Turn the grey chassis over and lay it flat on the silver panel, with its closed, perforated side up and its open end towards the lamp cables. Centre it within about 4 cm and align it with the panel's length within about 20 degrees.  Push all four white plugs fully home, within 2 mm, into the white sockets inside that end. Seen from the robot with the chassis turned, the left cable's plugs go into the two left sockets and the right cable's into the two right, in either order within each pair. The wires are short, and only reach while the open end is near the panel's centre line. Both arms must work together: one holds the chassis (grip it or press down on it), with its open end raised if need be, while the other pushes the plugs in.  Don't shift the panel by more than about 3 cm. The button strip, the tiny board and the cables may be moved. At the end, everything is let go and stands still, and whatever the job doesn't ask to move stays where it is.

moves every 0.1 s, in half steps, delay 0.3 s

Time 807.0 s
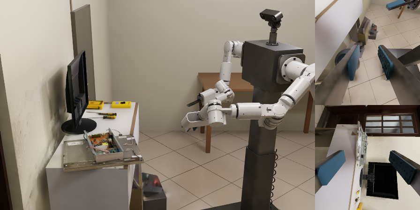C520 R543682718423511437492401493076e620699831 L542689677476568570595500532031e628642617 E500530

B519501500
B519502500
B519502500
B519502500
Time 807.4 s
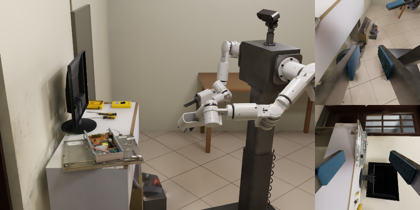C520 R539682717423511437492401493076e615699830 L538689675476568570595500532031e624642615 E500530

B519501500
B519501500
B519501500
B518501500
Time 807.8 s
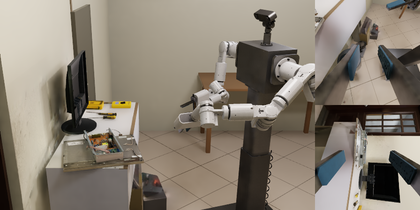C520 R535682715423511437492401493076e611699828 L534689674476568570595500532031e620642614 E500530

B518501500
B518501500
B519502500
B519502500
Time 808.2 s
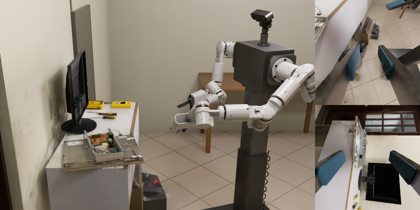C520 R529682714423511437492401493076e606699826 L528689672476568570595500532031e615642612 E500530

B519502500
B519501501
B519501501
B519501500
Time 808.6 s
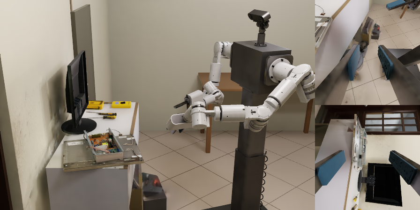C520 R525682712423511437492401493076e601699825 L524689670476568570595500532031e610642611 E500530

B519501500
B519501500
B518502500
B518502500
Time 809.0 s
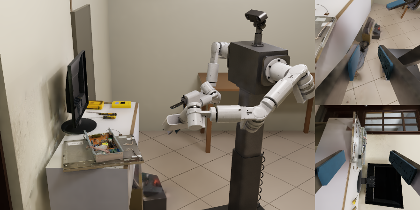C520 R521682711423511437492401493076e597699823 L520689669476568570595500532031e606642609 E500530

B518502500
B519501500
B519501500
B519501501
